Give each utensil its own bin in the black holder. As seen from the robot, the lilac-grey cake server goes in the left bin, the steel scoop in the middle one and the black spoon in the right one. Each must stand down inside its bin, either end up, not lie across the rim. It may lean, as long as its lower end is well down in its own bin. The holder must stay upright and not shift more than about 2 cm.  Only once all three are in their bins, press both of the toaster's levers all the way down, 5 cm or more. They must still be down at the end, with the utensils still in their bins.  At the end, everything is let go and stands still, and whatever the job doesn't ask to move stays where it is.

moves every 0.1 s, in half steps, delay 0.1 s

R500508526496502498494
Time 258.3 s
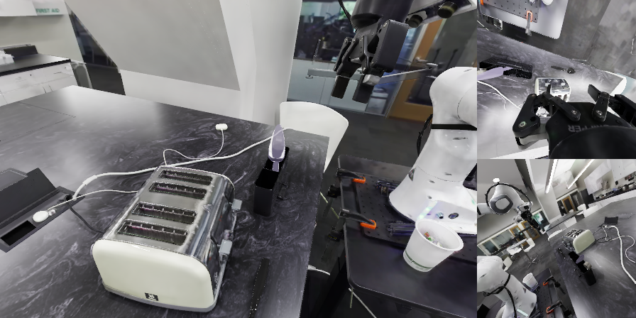C535 R543534339481595475496474403088e676467367

R498514554492504495494
R499526578488506493486
R498534592486506493491
R500540596484504493493
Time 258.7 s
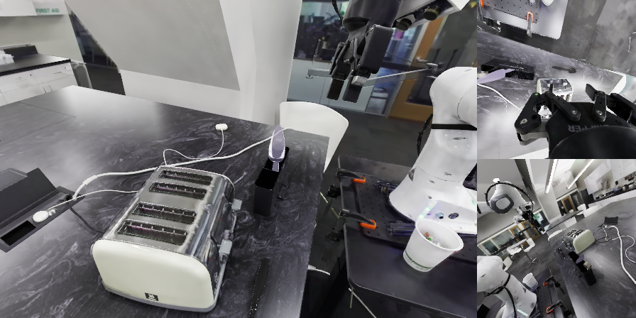C535 R543536345482594472492470405076e675466368

R501530570488502493500
R502530566488502493490
R503532568488502493491
R503536578486502493494
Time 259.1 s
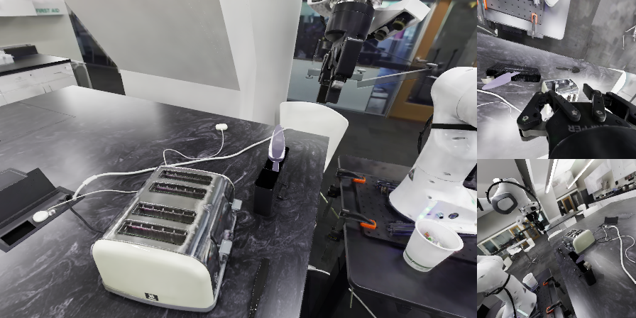C535 R542541357484593467488465407066e672465370

R504528564488502493500
R504528566488502493490
R501530568488502493490
R501532578486502493494
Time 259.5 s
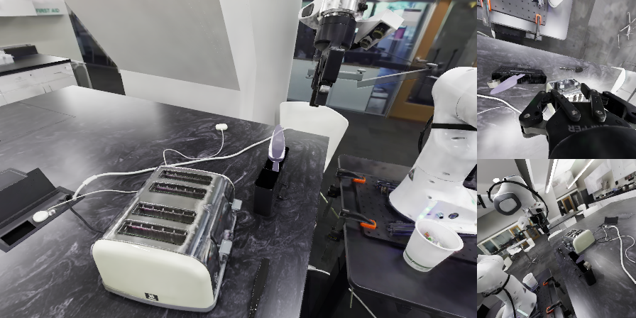C535 R542546368485591462485460410057e668463371

R500524564488502493500
R495522568488502493494
R493522572486502493494
R490524582486502493494
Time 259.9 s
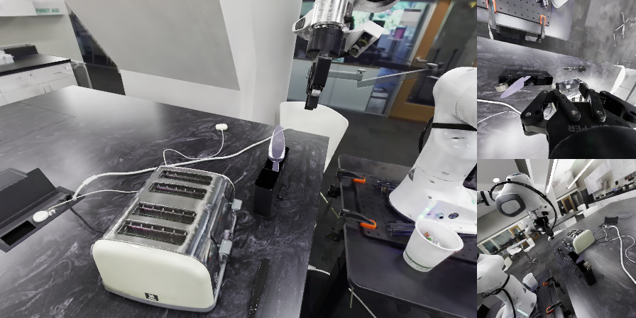C535 R542552378486590458481456412050e663461373

R491518568488500493500
R487520569486500493500
R485520571486502493500
R484524583484502493500
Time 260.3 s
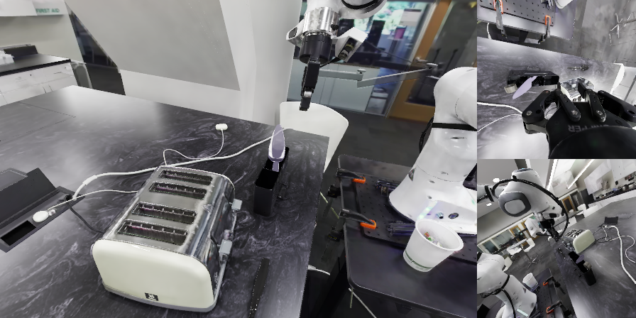C535 R542556389488588454478452415047e655459375

R487518567488502493500
R485520571486502493492
R483520575486502493492
R482524585484502493494
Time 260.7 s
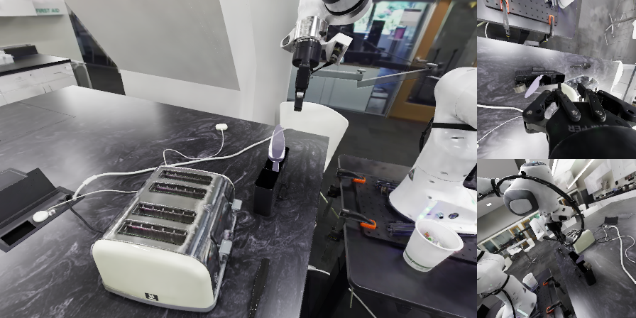C535 R541560400489585449474448418042e645458378

R485520571488500495500
R483522575488500495500
R481524577488502495500
R480526587486502495500
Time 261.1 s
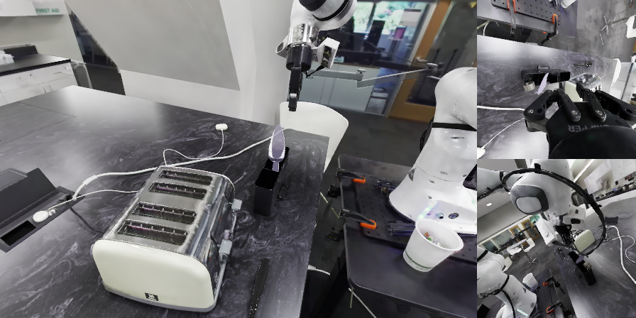C535 R540564410490583445471445422039e633458381

R483520571488502495500
R483532567488500495493
R484538557488500495493
R484540553488500495500
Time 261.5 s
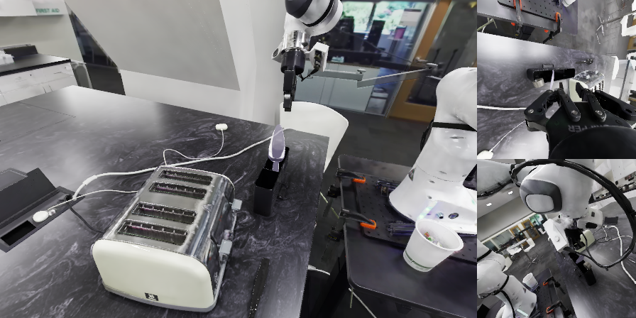C535 R538569420490580441468442425034e621460385

R487538547488500495500
R487530541490500497500
R490524529492500497500
R491518521494500500500
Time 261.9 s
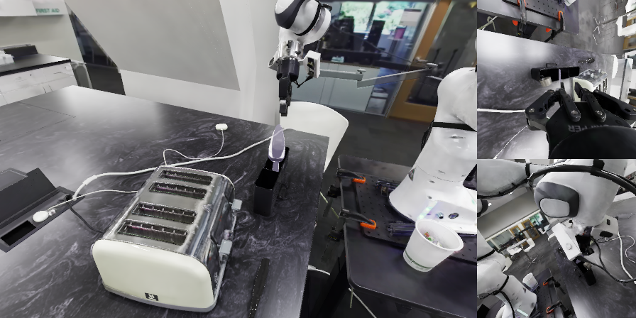C535 R538576426492578438465440428032e611463388

R493514514
R493510510
R495508508
R495510510494500502500
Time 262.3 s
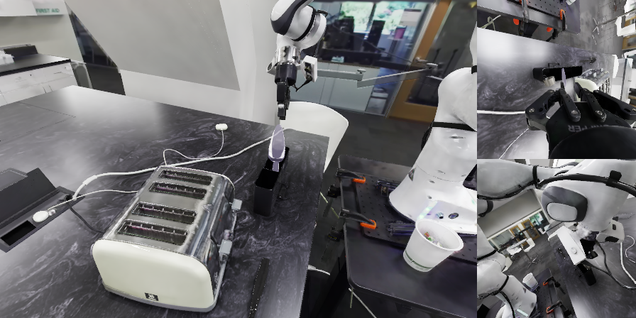C535 R537579427493578438465439429032e607465390

R493510510
R493506510
R493500508
R494494506
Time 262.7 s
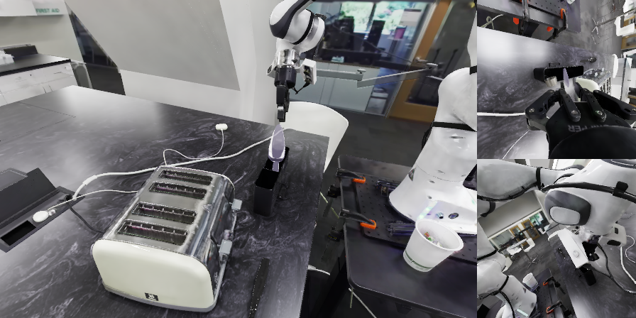C535 R537582428492577437464439429032e605466390

R494492504
R496492504
R498496502
hold
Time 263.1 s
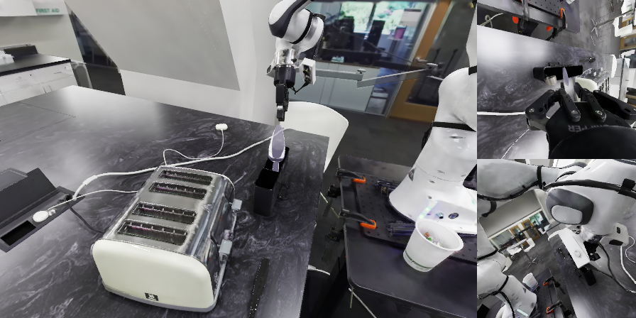C535 R537581429492576436465438430032e605466391

hold
hold
hold
hold
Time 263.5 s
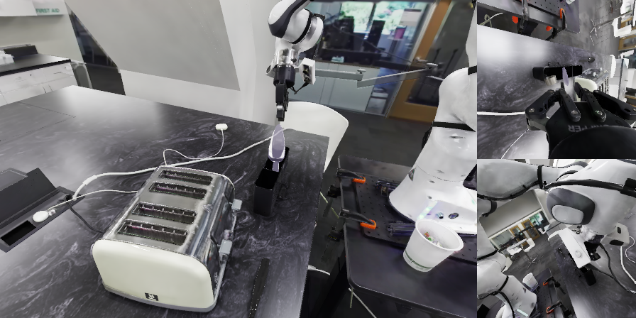C535 R536581429492576436465437430032e604467391

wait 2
R499514488
R496528476
R492544463502502500500
R493556457
R495558458
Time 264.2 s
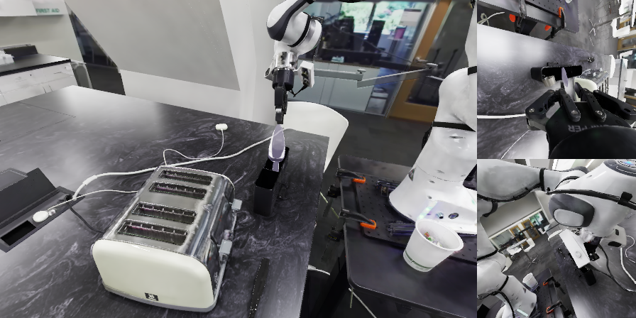C535 R535584426492575435465437431032e603467391

R497554458504504500500
R500536474504504500490
R503518486504502500490
R504508496506502500485
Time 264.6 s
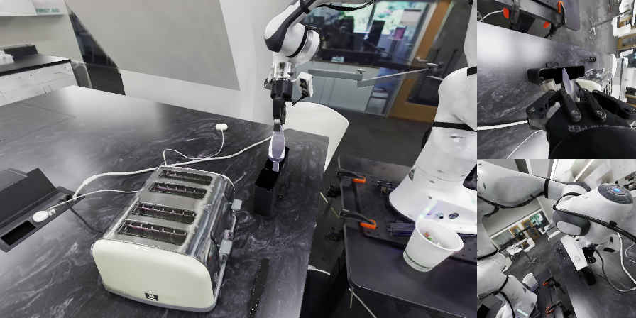C535 R534590420492575434464437432026e601468391

R504504498506502500492
R504504498506502500495
R504504496
R504504496
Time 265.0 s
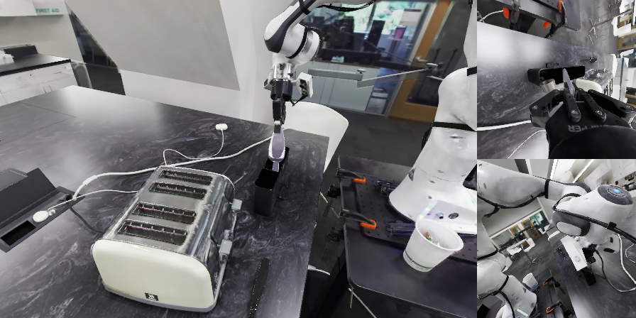C535 R534590420492575435464437432014e601468390

R504504496
R504502494
R506498494
R506494496
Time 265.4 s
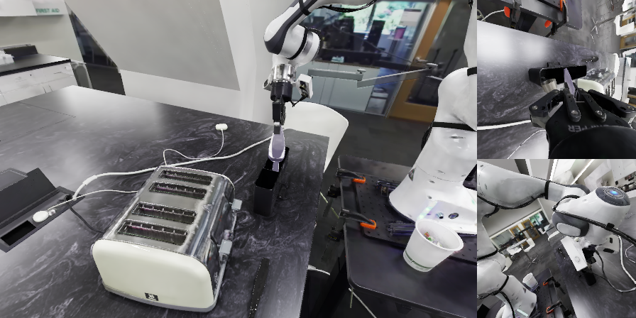C535 R534592420492576436464438430015e601468390

R504492498
R504494500500500500486
R502498500500500500486
R502500500500500500489
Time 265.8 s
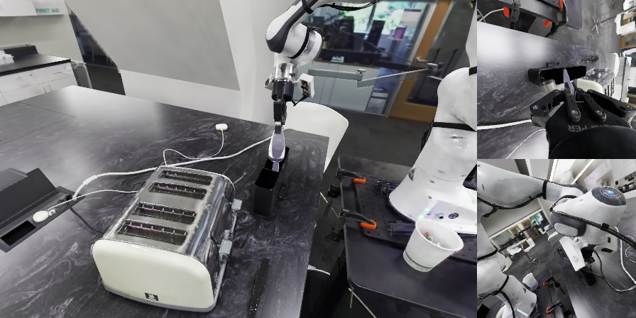C535 R535591420491577436464438430007e603467389

hold
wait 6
R498476496508500499498
R497450490516498497498
R492416477530494496498
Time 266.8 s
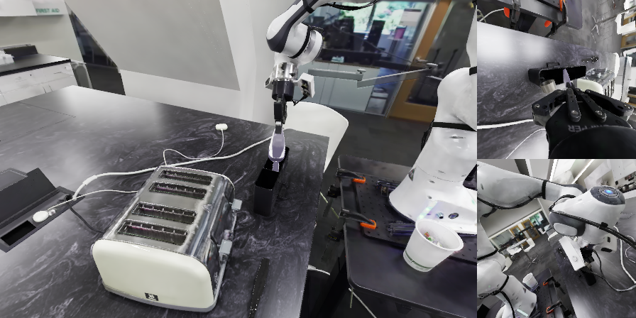C535 R535590420491578438464439429003e605466389

R484386465538490499498
R479374452542484501498
R478374446542480503498
R484390447538474505498
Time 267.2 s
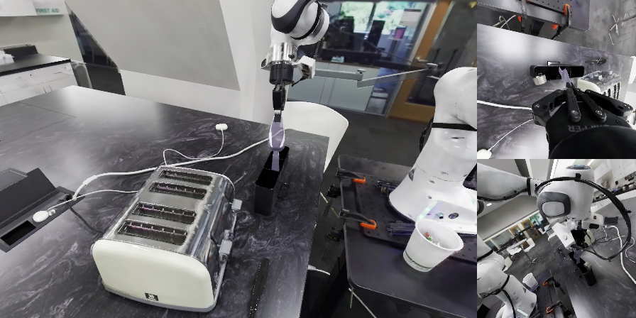C535 R532576416498588453469455416003e617461383

R487404451534468506498
R493418455528464506498
R495424460526460506498
R497430460524458504498
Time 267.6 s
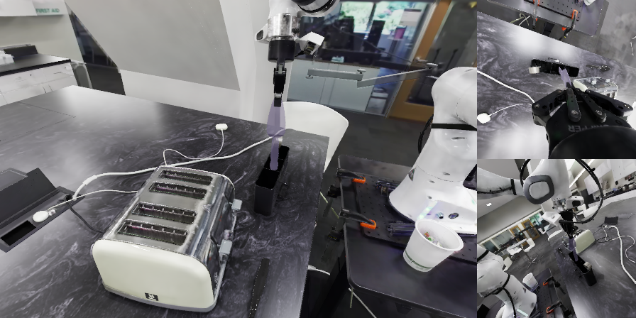C535 R528561409501595470486470406003e630458379

R497432458522456503498
R497442458518452501498
R495452460514450501498
R492466465508446499498
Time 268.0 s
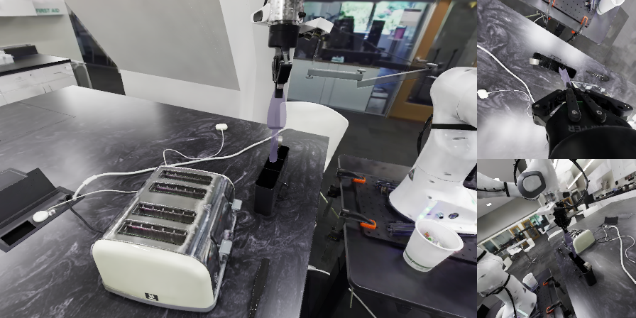C535 R527552401503598482508482402003e636457377

R492476469504444496498
R490484473502444494498
R488490473502444494498
R484494473503442492498
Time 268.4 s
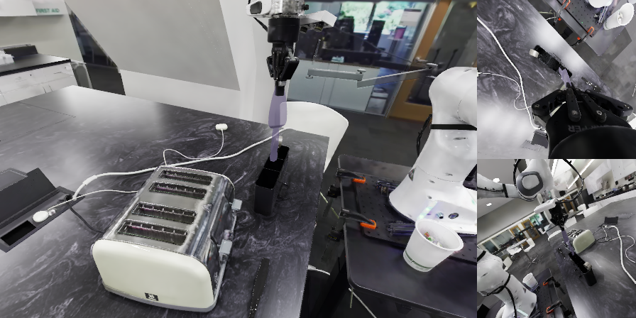C535 R526549395505599486533485407003e637457377

R480500471503442492498
R478502470503442492498
R476504470503442492498
R476504470503442490498
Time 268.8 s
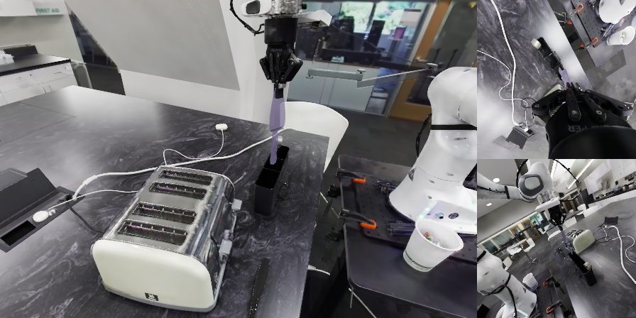C535 R525549390509599489557486419003e634457376

R476502470501442490498
R476502470501444492498
R478502474501450492498
R481500481503458492498
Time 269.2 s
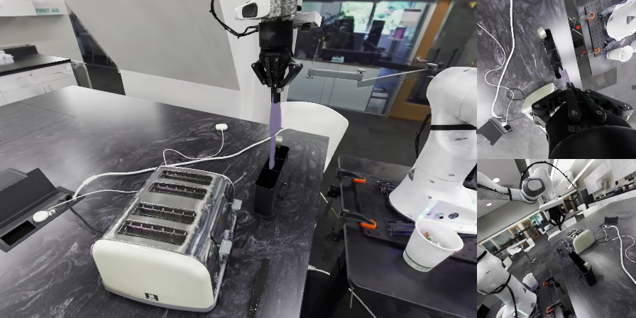C535 R522550384512599493577486437003e631457375

R483500485503464492498
R485498487503468492498
R485500487501470492498
R485500489501472492498
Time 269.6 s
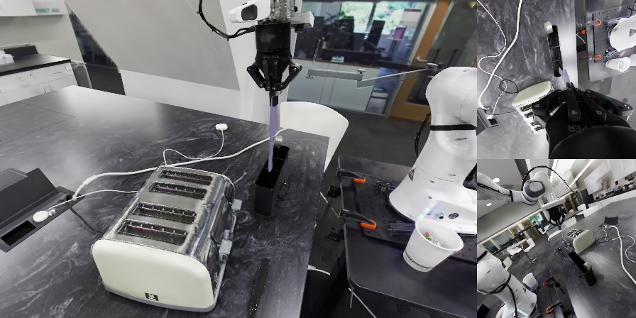C535 R521550381514599496586486450003e629457374

R487500491501474492498
R486500493501476492498
R488498495501482492498
R490498499500488494498
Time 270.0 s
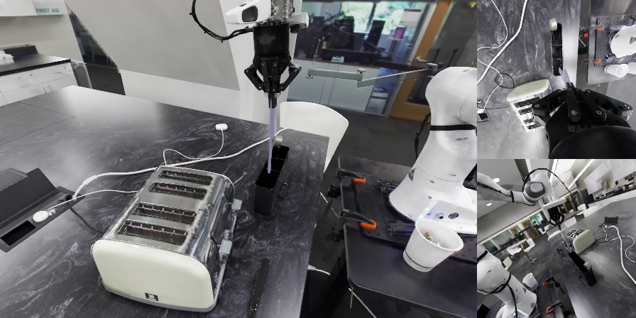C535 R520551379514599498590486460003e628457374

R490498501500492494498
R492498503500492494498
R492498503500494494498
R492498503500494494498
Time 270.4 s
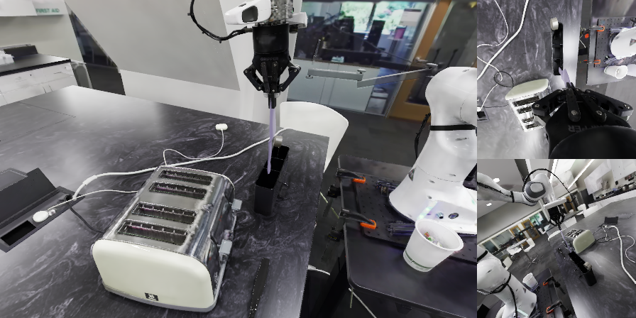C535 R520550379514599498591486462003e627457374

R492498501500496494498
R494500502
R496500502
hold
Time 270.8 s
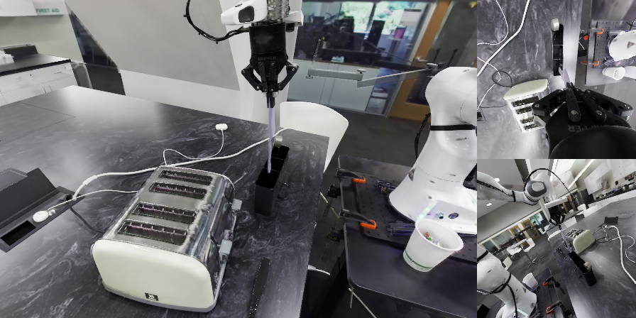C535 R519550379517599499592484463003e625458373

hold
hold
hold
hold
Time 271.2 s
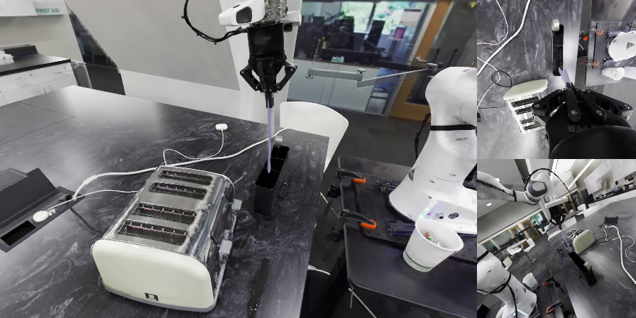C535 R518550379518598499592483464003e624458373

hold
hold
hold
hold
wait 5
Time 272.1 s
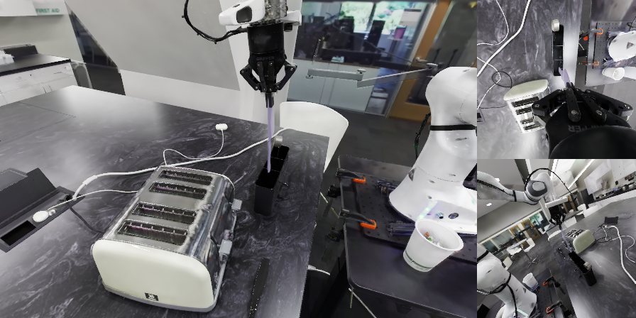C535 R518550379517598499592483464003e624458373

R504502498
R502502498
R502504498
R502502498
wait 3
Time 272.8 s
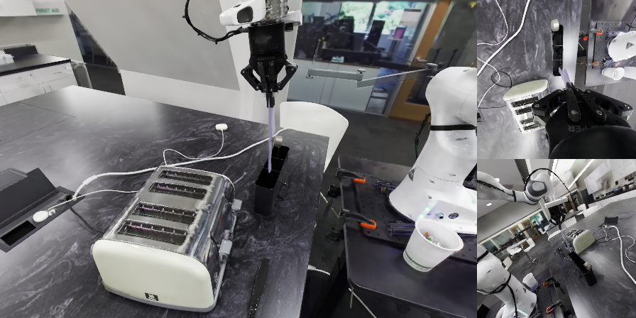C535 R519550379518598499592483464003e624458373

hold
R494524502498500498498
R488548503496498494498
R480574505495498490498
R469594508493498487498
R463598510495500488498
R459602511495500486498
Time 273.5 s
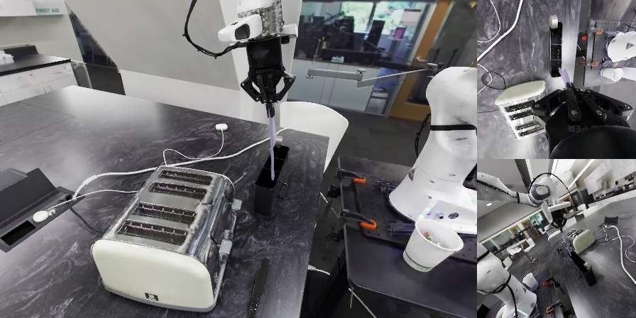C535 R520558379523597496591478465003e619459373

R455600511493498485498
R455578511495498490498
R457572511497500492498
R459570511497500492498
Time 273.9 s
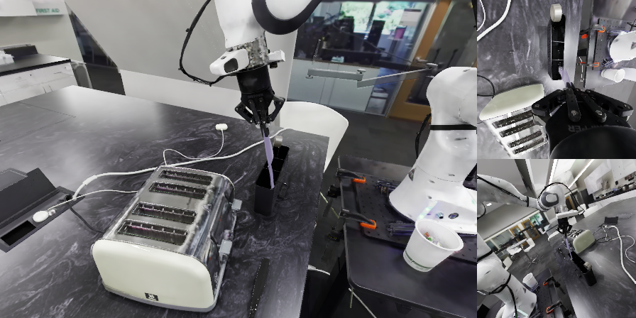C535 R518572380530595493589470466003e608462372

R463568510497500492498
R463568510497500492498
R467550508
R470532506
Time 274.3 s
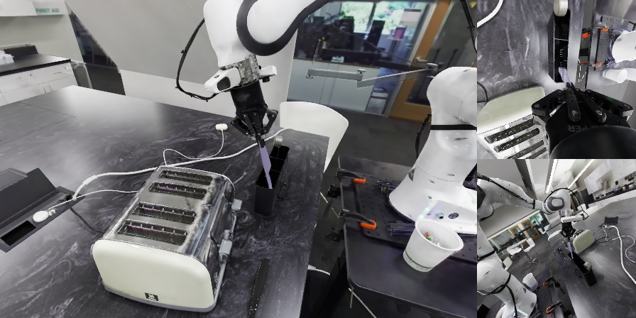C535 R516581381534594491588465467003e601465371

R472518504500500500528
R474508502500500502528
R476506502500500502527
R478508503500500502522
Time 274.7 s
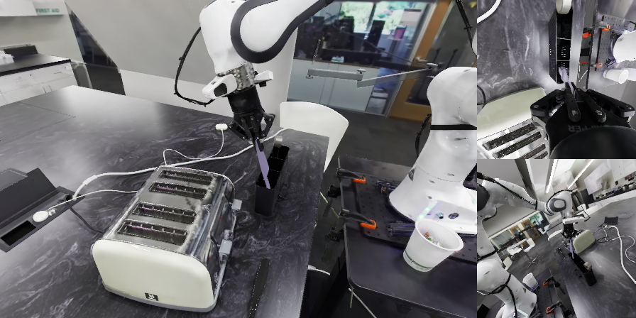C535 R515583381535593491587464467013e598467371

R482510503502500500513
R488510503
R492508503
R496504502
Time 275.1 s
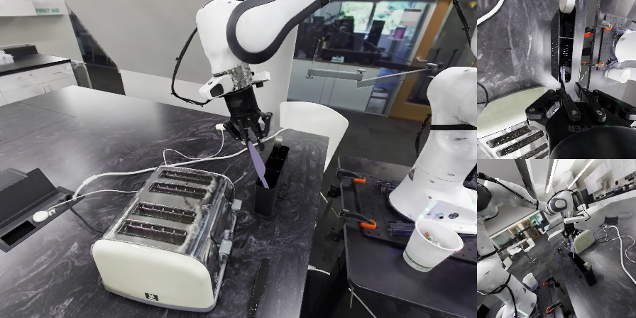C535 R513584381535593491588465467031e596467371

hold
hold
R504496498
R504496498
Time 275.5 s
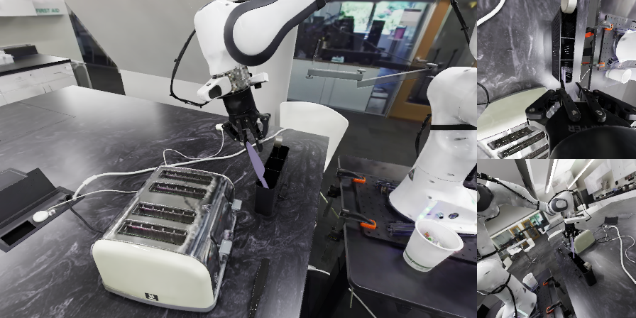C535 R512584381535593492587465467031e595468371

R504496498
R494470500
R486444503
R487430517500510502500
R496426530500518502500
R517454543502534502507
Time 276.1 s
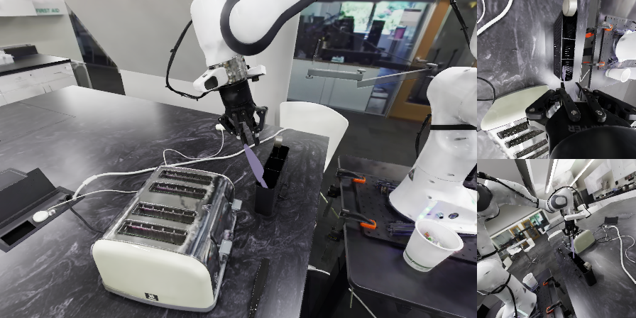C535 R509579383533594492588466466031e596468371

R535482550502546504507
R550506556502552504510
R558522556502556506505
R562528556501556508509
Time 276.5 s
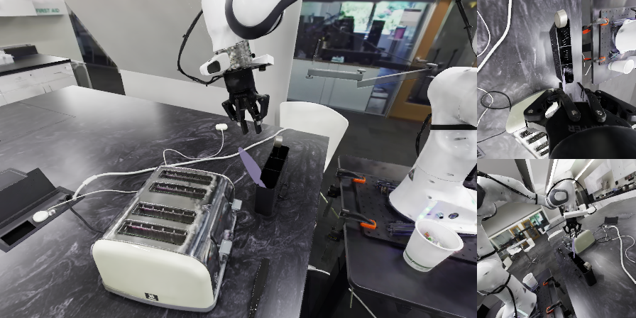C535 R511576392528595487580469449041e600466374

R562528554501556510505
R564528554503556510508
R566528557503556510500
R554518536501542508500
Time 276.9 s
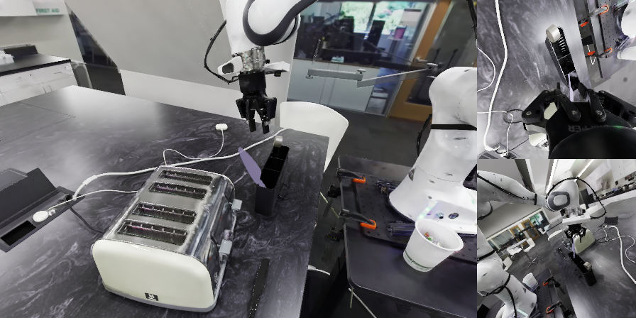C535 R518581403520596482565473429051e605464377

R552516534501542508500
R548516533501546510500
R550518537503552510505
R551520540503554510505
